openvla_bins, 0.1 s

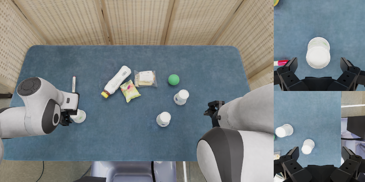R 243 125 535, 0 34 94, -7 94 -34, 85. L -320 105 773, 0 37 93, 0 93 -37, 85. Camera 862, 0 -37 -93

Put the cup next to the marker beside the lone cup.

128 128 128 128 128 128 255 128 128 128 128 128 128 255
